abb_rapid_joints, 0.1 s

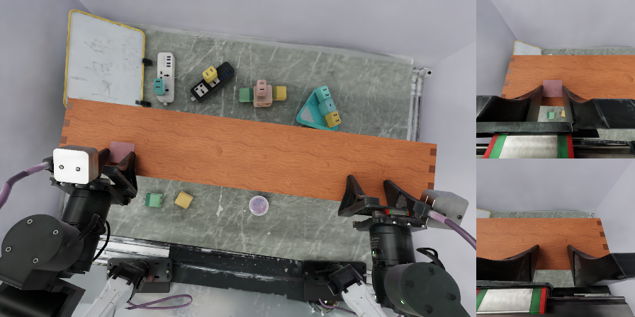R joints 30 61 83 -45 32 13, 292 -237 387, 94 -9 -34, -9 -100 0, 66. L joints -21 69 89 -44 -16 -4, 333 224 389, 92 -7 -39, -9 -100 -4, 44. Camera 298 8 853, 7 -1 -100, 2 -100 1
T_ROB_R: MoveAbsJ [29.6,61.4,82.5,-45.3,32.2,13.4], vmax, fine, tool0;
T_ROB_R: g_MoveTo 65.9;
T_ROB_L: MoveAbsJ [-21.4,69.0,89.0,-43.7,-15.6,-4.1], vmax, fine, tool0;
T_ROB_L: g_MoveTo 44.0;

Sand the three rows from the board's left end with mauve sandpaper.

T_ROB_R: MoveAbsJ [29.6,62.4,81.6,-51.0,31.6,13.3], vmax, fine, tool0;
T_ROB_R: g_MoveTo 66.4;
T_ROB_L: MoveAbsJ [-38.4,78.2,98.1,-46.2,-34.3,-14.2], vmax, fine, tool0;
T_ROB_L: g_MoveTo 28.7;
